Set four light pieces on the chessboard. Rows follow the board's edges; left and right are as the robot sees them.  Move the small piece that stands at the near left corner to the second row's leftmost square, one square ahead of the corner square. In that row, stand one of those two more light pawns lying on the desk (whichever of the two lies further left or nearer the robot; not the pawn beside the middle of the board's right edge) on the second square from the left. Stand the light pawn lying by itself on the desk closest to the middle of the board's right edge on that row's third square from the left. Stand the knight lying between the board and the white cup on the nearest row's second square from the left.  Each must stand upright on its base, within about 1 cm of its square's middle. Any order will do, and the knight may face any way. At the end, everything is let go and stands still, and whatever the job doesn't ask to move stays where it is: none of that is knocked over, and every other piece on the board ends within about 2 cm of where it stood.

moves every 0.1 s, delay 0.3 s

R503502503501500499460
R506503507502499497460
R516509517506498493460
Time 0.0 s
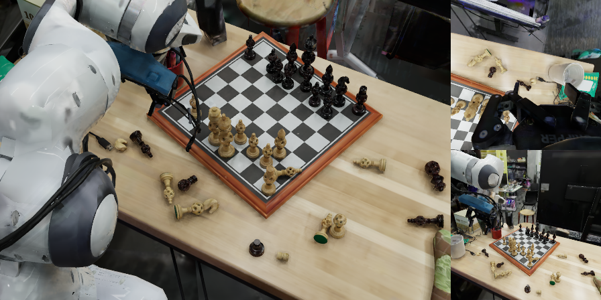C554 R447733450467594491410472534088e438645343

R525513526509497489460
R537521537513496484469
R545527545516495480479
R549534548517495478488
R550538549517495478500
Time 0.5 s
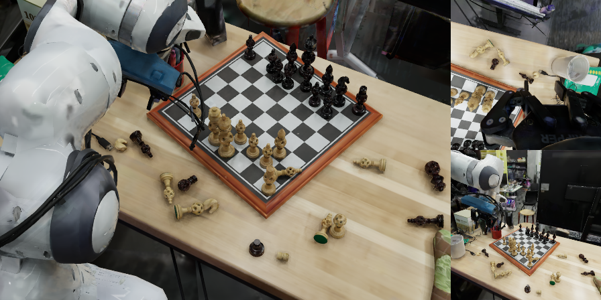C554 R452734456473596498409475532052e439645344

R545541543515496481500
R539544537513497484500
R529543527509498489500
R521542519505498492500
R513532511503499495500
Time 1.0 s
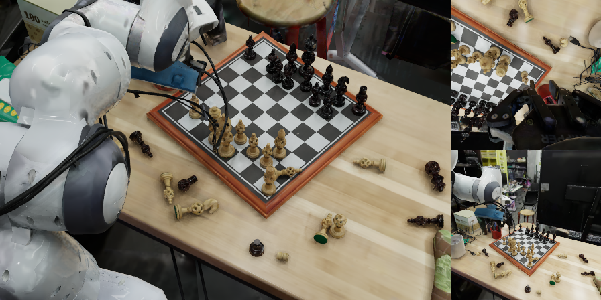C554 R469746474498598519404493526035e441645353

R508524506501499496500
R505513502
R504505500
R503501499
R504499498
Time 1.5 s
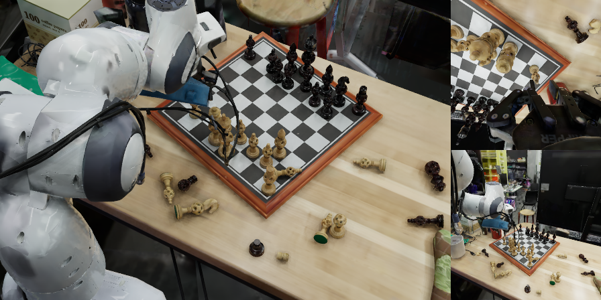C554 R474760481504597524403498524035e444646363

R504499498
R504499498
R503500498
R501500498
R500500498
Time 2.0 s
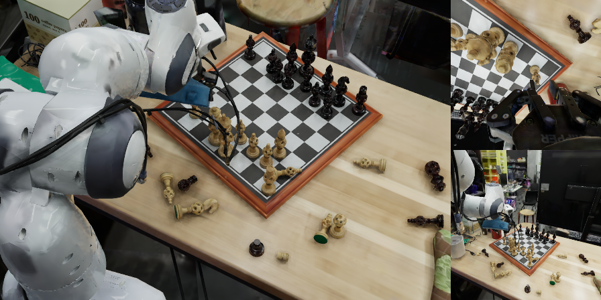C554 R475761481505597525403499523035e444646364

R500500498
R500500498
hold
hold
R500498499
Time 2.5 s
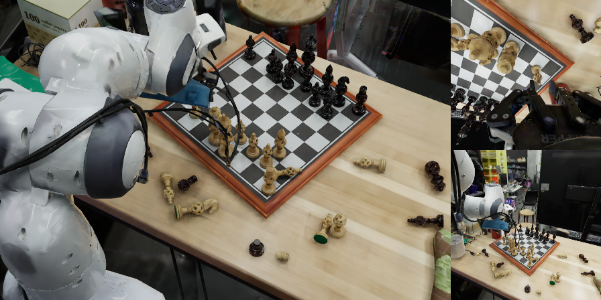C554 R475761481506597525403500524035e444646364

R500498499
R500498499
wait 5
R500507502500500501506
R501513504500500501506
R501520507
R502526510
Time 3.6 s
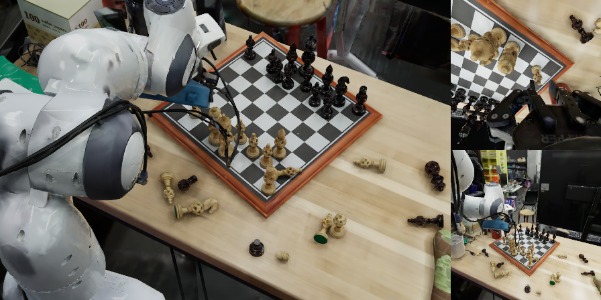C554 R475760481507597525403500524036e444646364

R503528511
R503528511
R503523510
R503518509
R502512508
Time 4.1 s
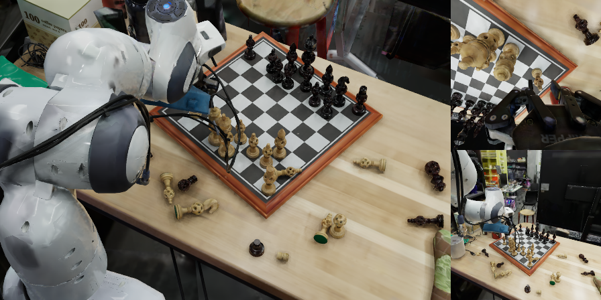C554 R475766481506597525403500524041e445647367

R502507508
R502505507
R502504507
R502504507
R502504507
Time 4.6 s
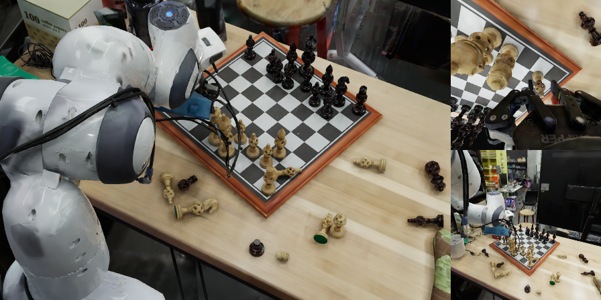C554 R475770482506597525403500524041e447648370

R502504507
R502504506
R502502506
R502501504
R501499502
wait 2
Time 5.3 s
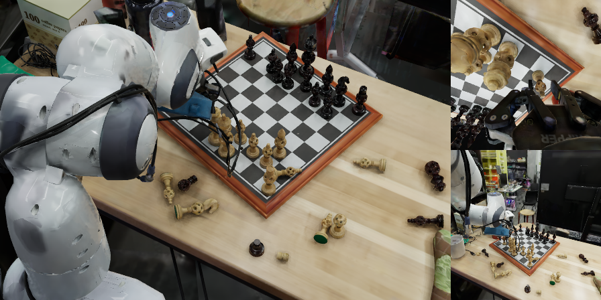C554 R476771484506597525403499524041e447648372

hold
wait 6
R499499498500500500460
R499499498500500500460
R499499498500500500463
R499499498500500500473
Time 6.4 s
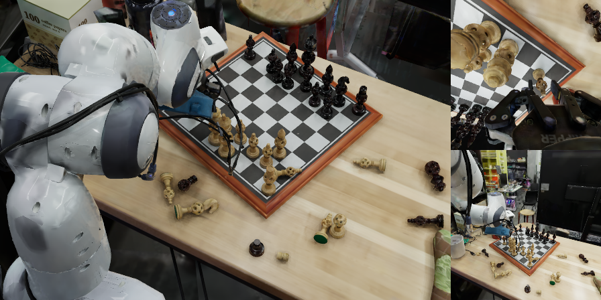C554 R476771484506597525403500524039e447648372

R499499498500500500479
R499499498500500500479
R499499498500500500479
hold
R499500498
R499500498
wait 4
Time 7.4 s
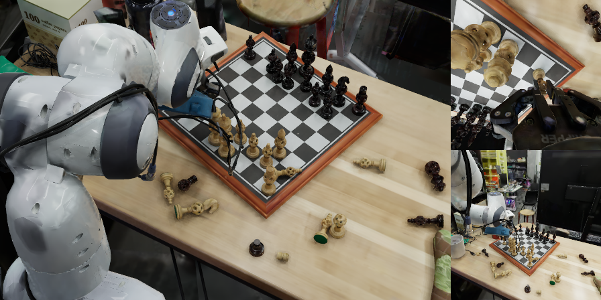C554 R476771484506597525403500524022e447648372

hold
R500498500
R500495501
R499491504
R498489508
R496489515
R495491523
R495496527
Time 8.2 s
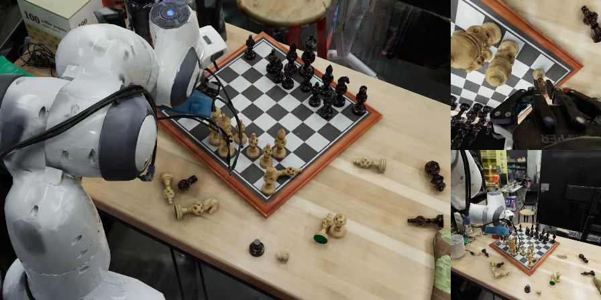C554 R476770484506597525403500524022e447648371

R495502529
R497510527
R498515524
R500517519
R500516516
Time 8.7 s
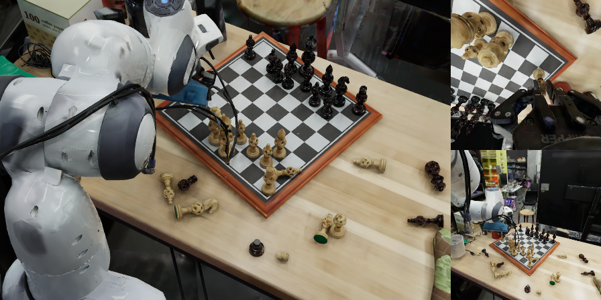C554 R474766488506596526403500524022e447648372

R501512515
R501508515
R501506515
R501505514
R500505514
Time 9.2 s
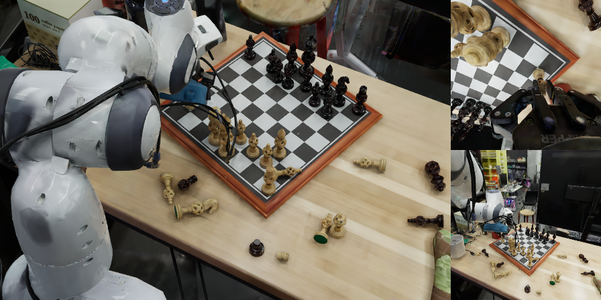C554 R473770490506597524403500524022e448650376

R500505513
R500504510
R500503506
R500501502
hold
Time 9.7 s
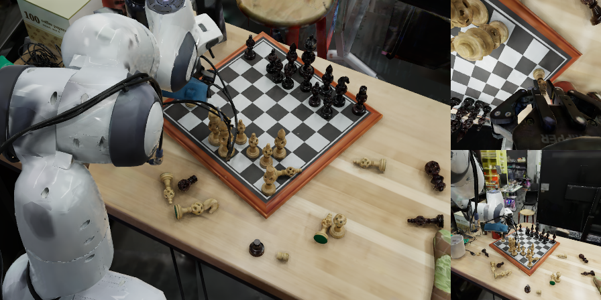C554 R474771493506597525403500524022e448650378

R500499498
R501499497
R501499497
R501499497
R501499497
R501499498
R500499498
R500499498
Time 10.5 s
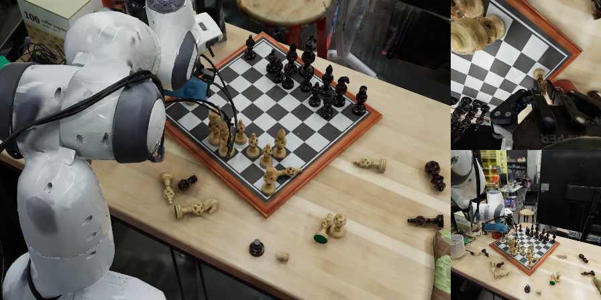C554 R474771494506597525403499524022e449651379

R499499498
R500499498500499499517
R500499498500500499517
R500499498500500500517
R499499498500500500509
R499499498
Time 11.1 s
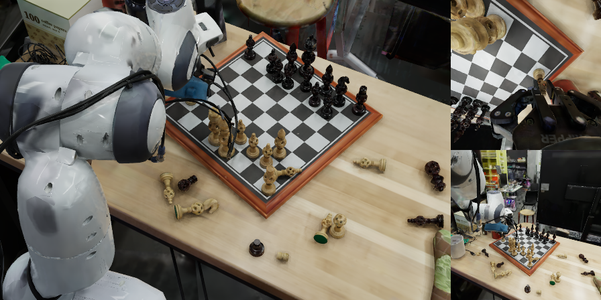C554 R474771494506597525403500524026e449651379

R499499498
R499499498
hold
hold
hold
hold
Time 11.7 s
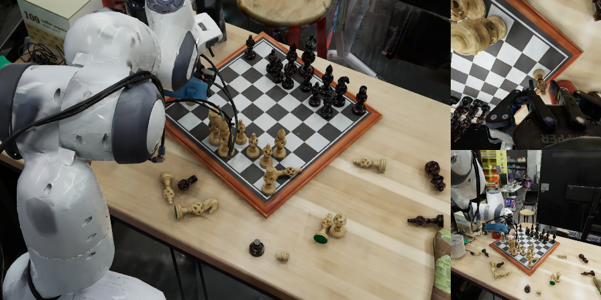C554 R474771493506597525403500524038e449651379

hold
R500494500
R500488500
R498474495
R497463489498499501500
R489460471493497501500
R482461456490494502500
R474471437485490503500
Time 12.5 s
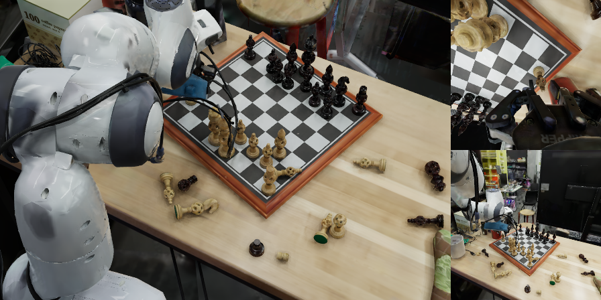C554 R474766493507596526403501524038e447649374

R469482422483487503500
R471496413481486504500
R474505409480485504500
R482516410480485505500
R489522414481486505500
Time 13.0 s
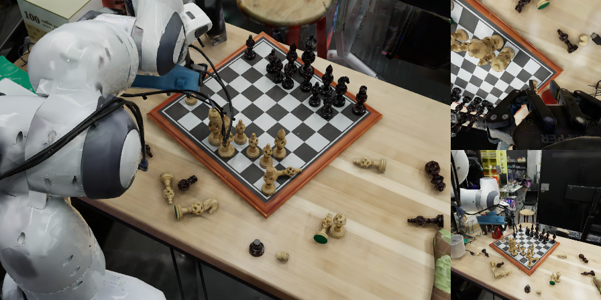C554 R468757476506599511401504516038e443646362

R495529425483488505500
R500532435486489504500
R502533452490491503500
R504532465493493502500
R504524481496494501500
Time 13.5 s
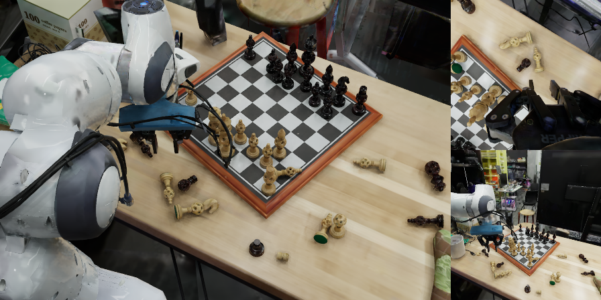C554 R463765444502599487400502501038e438645349

R504519493499496501500
R504511501500496501500
R505506505501497501500
R505503507501497501500
R505501508501497501500
